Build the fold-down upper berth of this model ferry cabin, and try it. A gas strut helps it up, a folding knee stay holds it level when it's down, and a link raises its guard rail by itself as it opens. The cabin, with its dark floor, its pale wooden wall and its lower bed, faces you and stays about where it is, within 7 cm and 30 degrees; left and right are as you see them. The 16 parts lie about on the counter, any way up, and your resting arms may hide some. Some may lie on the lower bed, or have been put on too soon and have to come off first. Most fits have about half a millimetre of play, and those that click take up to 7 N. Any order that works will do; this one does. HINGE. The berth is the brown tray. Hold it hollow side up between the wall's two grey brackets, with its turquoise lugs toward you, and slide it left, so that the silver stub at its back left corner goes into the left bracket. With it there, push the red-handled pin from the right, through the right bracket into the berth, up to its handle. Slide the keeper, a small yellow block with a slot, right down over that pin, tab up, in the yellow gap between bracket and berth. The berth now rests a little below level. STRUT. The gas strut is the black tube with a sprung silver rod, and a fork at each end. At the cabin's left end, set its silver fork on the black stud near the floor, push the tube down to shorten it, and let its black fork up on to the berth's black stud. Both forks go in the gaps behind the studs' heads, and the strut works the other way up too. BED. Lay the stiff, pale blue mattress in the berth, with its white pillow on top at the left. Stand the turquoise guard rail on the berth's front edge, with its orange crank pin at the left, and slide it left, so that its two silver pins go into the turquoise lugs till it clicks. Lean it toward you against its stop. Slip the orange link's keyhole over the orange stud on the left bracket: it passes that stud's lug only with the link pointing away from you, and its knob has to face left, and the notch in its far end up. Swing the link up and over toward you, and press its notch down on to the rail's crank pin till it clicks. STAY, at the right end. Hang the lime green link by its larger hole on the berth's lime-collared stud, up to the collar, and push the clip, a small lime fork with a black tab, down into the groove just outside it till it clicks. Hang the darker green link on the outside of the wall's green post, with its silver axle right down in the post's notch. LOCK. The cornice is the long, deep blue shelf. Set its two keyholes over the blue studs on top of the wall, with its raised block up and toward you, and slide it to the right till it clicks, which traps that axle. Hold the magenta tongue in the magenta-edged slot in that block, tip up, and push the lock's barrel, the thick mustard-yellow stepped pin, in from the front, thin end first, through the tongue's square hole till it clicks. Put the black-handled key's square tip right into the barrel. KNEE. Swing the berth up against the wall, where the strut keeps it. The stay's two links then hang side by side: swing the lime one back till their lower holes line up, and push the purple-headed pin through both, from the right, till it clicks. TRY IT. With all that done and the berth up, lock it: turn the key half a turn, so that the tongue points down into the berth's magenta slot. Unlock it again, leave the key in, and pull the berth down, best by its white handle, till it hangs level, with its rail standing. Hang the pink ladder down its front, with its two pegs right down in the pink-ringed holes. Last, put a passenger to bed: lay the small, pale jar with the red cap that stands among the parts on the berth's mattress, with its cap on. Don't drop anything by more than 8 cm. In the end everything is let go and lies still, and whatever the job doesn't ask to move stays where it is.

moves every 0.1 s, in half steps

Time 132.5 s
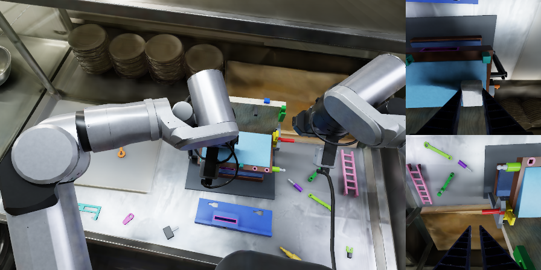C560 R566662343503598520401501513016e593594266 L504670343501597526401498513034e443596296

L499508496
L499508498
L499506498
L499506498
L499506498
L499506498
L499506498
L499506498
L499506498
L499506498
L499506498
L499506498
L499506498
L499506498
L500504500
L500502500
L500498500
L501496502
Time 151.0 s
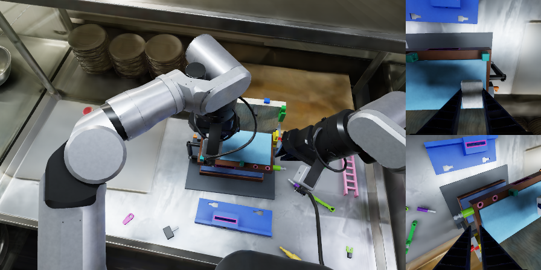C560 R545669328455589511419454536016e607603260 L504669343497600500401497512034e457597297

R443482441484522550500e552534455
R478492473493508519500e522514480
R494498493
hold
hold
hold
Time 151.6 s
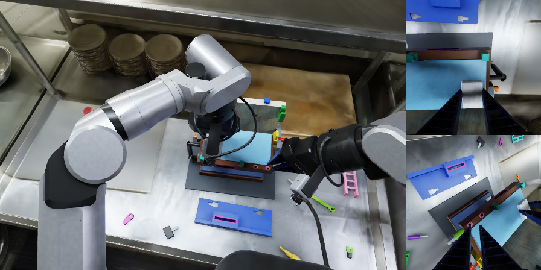C560 R540667323443582511429445544016e613607255 L504669343497600500401497512034e457597297

R499506498500500500485
R500510500500500500485
R500512500500500500495
R500512500
R500510500
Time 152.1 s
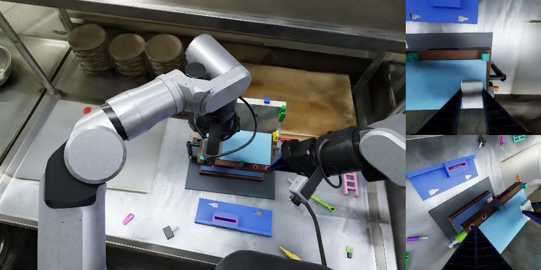C560 R540669323443582511429445544000e614608255 L504669343497600500401497512034e457597297

R500508500
R500510500
R502510499
R501508498
R500508500
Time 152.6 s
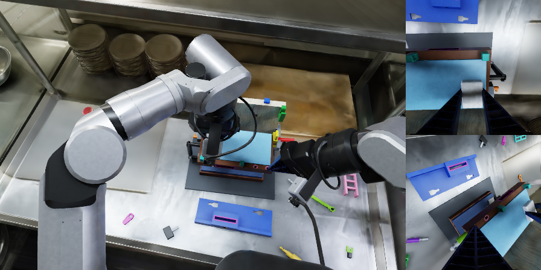C560 R540671323443582511429445544000e614608255 L504669343497600500401497512034e457597297

R500508500
R500508500
R500506500
R502506499
R502506499
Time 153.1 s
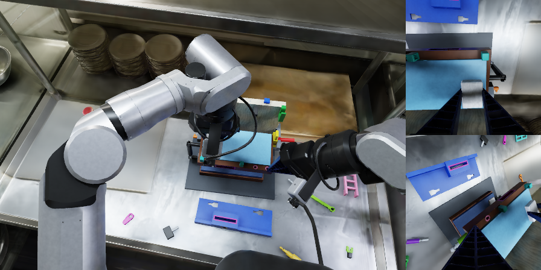C560 R540672323443582511429445544000e614609255 L504669343497600499401497512034e457597297

R500508500
R500508500
R500506500
R500506500
R500506500
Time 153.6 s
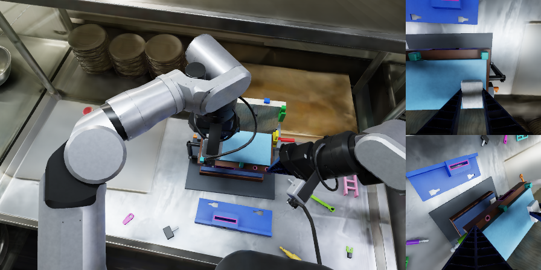C560 R540673323443582511429445544000e614609255 L504669343497600499401497512034e457597297

R499508498
R500506500
R502504499
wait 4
L500500500501500498490
L499502498503502497490
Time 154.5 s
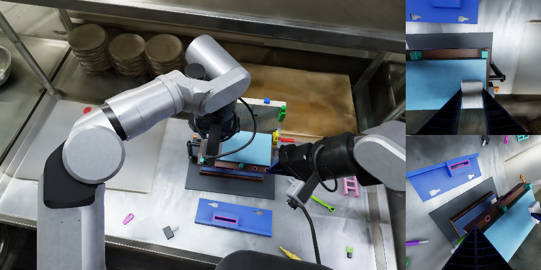C560 R540674323443582511429445544000e614610255 L504669343498600500401498513034e457597297

hold
L499500496
L499500498
L499502498498500499490
L500504500496500499490
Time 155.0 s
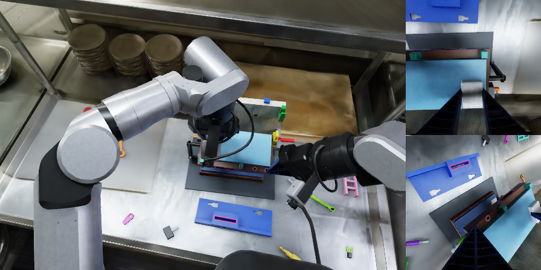C560 R540674323443582510429445544000e614610255 L504669343499600500401499513034e456596297

L500506500492498500490
L500506500
L500504500
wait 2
L500502500
L500504500
L500506500498500501490
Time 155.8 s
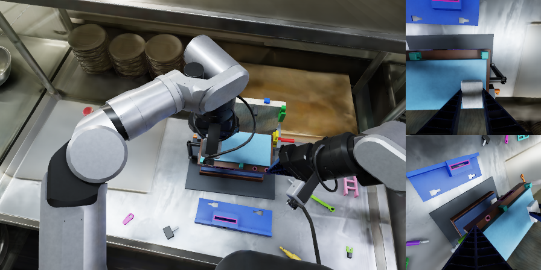C560 R540674323443582511429445544000e614610255 L504670343498600497401499513034e458598297

L500506500
L501508502
L501510502498500501490
L501510502
L500510500
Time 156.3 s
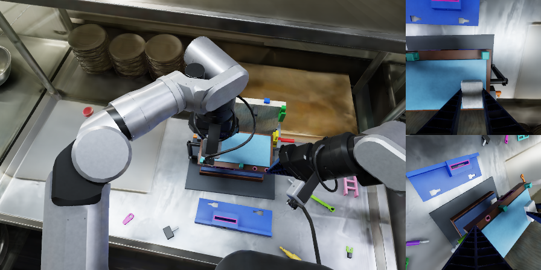C560 R540674323443582511429445544000e614610255 L504672343498600496401499513034e458599298

L500506500
hold
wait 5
L500502500500500500514
L500500500500500500510
R501492498 L500498500500500500508
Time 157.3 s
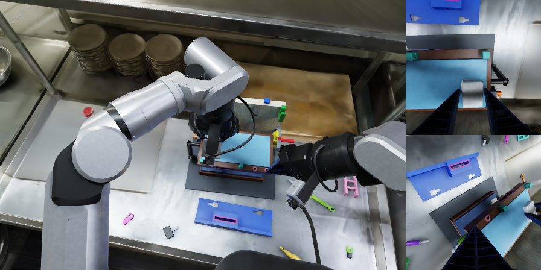C560 R540674323443582510429445544000e614610255 L504672344499600496401499513042e458599298

R503484497
R509480494501500502526 L499492498
R514478490501500502526 L499486498
R514484490500500500519 L500484500
R510482491 L501476502
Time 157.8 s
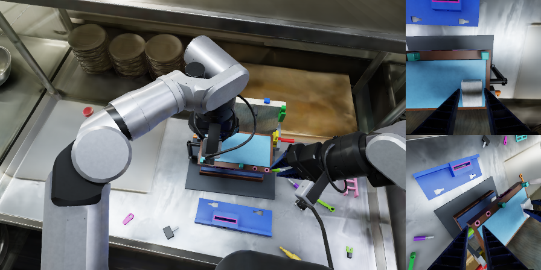C560 R544670321443582511429445544026e616608252 L504671343498600495401499512042e459599298

R510478491 L501470502
R509480494 L503472503
R508482492 L502472501
R510478489 L499470502
R507482494 L497474505
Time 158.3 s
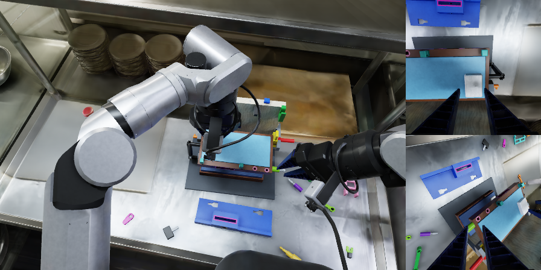C560 R547666319443582511429445544026e617606249 L505664343499600495401499513042e461595296

R501492498 L497486505
L497494503
L498496501
L498496501
L498496501
L499494502
L499496502
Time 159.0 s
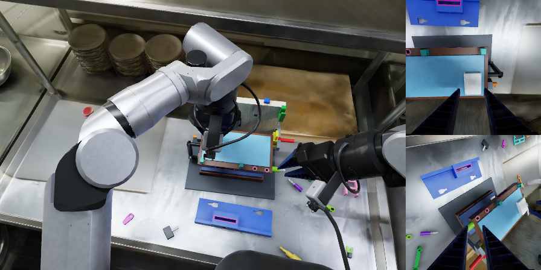C560 R547665319443582511429445544026e617606249 L504663343498600496401499513042e461594295

hold
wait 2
L492500502500496500500e494500502
L472500510499488496500e474502505
L441502520498476494500e444506507
L410508528498464492500e421512507
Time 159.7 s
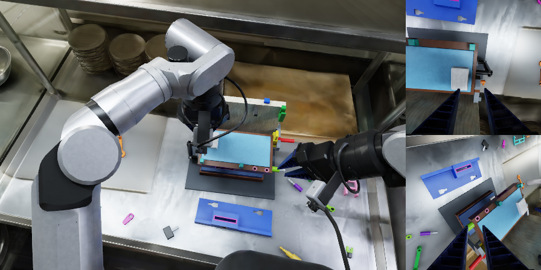C560 R547665319443582511429445544026e617606249 L496663346502600496400502500042e453595296

L387510528497456488500e399514502
L362510526497448488500e382518492
L346512520499442490500e376520477
L331512510502438491500e372520462
L322508500502436493500e374518447
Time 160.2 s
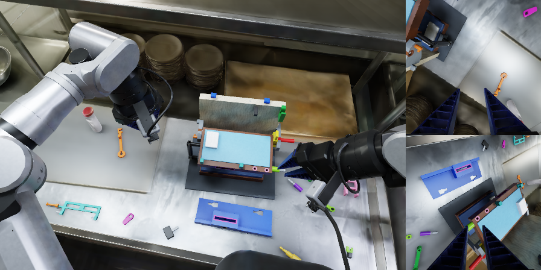C560 R547665319443582511429445544026e617606249 L461665352512599499411510455042e425599292

L321504488505436495500e385516435
L324500477506438498500e397512424
L335496465507444502500e415508421
L355492462507450502500e432504423
L380490462507460504500e448500431
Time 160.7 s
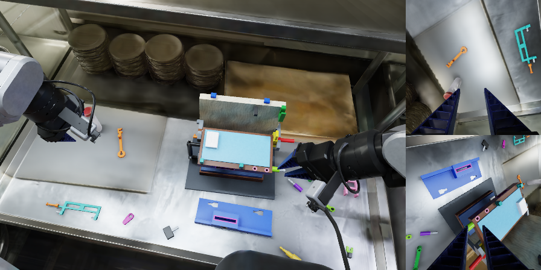C560 R547665319443582511429445544026e617606249 L413664345509599512451515414042e400601272

L413490467505470505500e465498447
L451492480503482503500e481498468
L484498494502494501500e493500488
hold
hold
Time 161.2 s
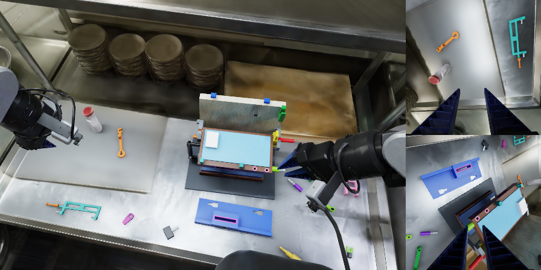C560 R547665319443582511429445544026e617606249 L404663342506599515460516410042e395601265

hold
hold
L501512496498498501500e498502499
L506546482492492502500e495508497
L512588461486486504500e492512494
L522622434483482505500e489516489
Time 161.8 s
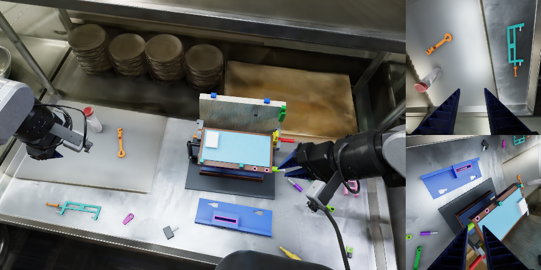C560 R547665319443582511429445544026e617606249 L405675337503599510469511406042e394603265

L530636409478482504500e486516485
L539634390475482500500e488516487
L542616385477482500500e490512486
L537588397481486499500e493508488
L525552431489494497500e495504491
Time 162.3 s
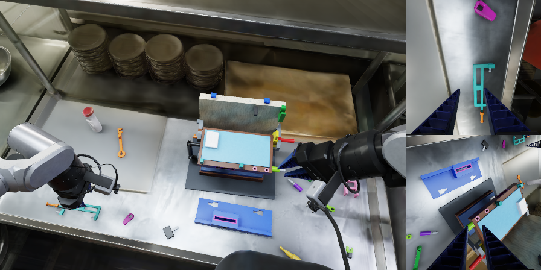C560 R547665319443582511429445544026e617606249 L414703312503600493484494401042e392606262

L509520471e497502495
L500504494
hold
hold
hold
L500508500
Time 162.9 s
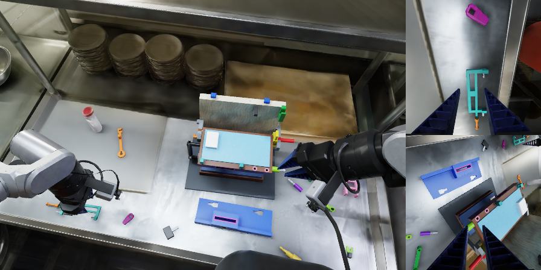C560 R547665319443582511429445544026e617606249 L415705310504600492484493401042e391606261

L500518500
L499526498
L499526496
L497516497
L499512498
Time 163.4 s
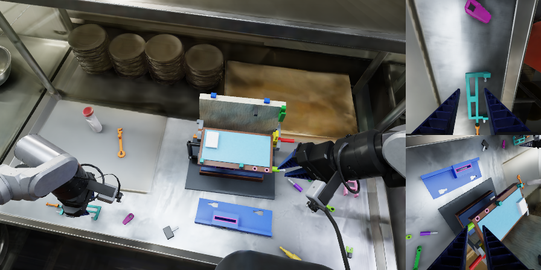C560 R547665319443582511429445544026e617606249 L415709310504600493484493401042e391607262

L500512500
L499514498
L499514498
L499512498
L499510498
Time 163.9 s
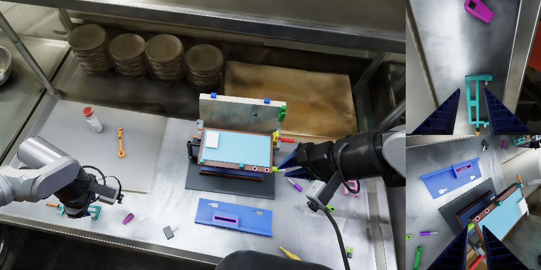C560 R547665319443582511429445544026e617606249 L415712310504600493484493401042e392608263

L499512498
L501510498
L499506498498500501460
L500504500500500500460
L500502500500500500472
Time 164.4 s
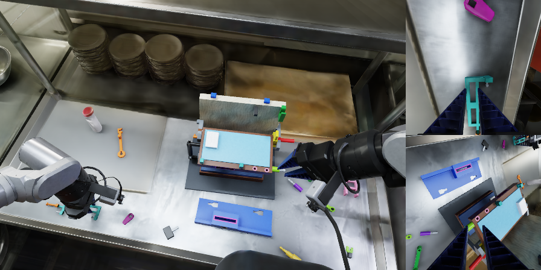C560 R547665319443582511429445544026e617606249 L415713309504600492484493401021e392609263

L500502500500500500480
L499502498500500500480
L499502498500500500480
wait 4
L501470502e500490494
L501412502e498470476
L501394504e496464470
L503442505e498482484
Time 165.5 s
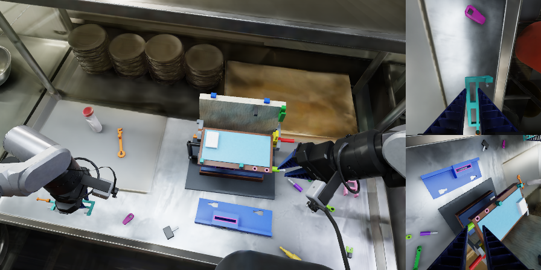C560 R547665319443582511429445544026e617606249 L414700309503600492485493401021e391604259

L502486501
hold
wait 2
L527500507500502494490e503504510
L595500522501510479490e509516533
L682494538502522460490e520528561
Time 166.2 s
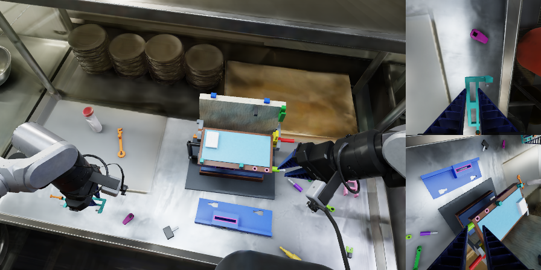C560 R547665319443582511429445544026e617606249 L428699312514599492479495402021e393606263

L750476539504530445490e536534581
L789450520502534437490e551534592
L795424489498536436490e567530594
L775408462495536441490e577522587
L731404442493532450490e575514573
